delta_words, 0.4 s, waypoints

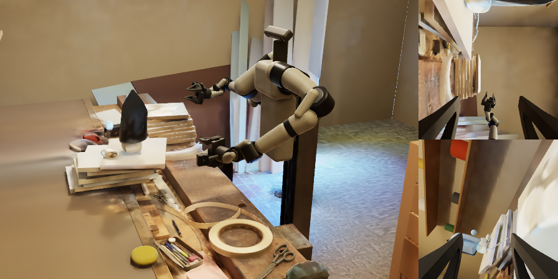R -118 622 2425, -87 -14 -48, -26 94 20, 49. L -26 641 1672, -71 0 71, 0 -100 -1, 59. Camera 913, 0 34 94, 100 0 0

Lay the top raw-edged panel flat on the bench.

R right 26 down 47 away 34 tipnear 6 cw 9 tipright 10 open 1 L right 0 tipaway 0 open 1
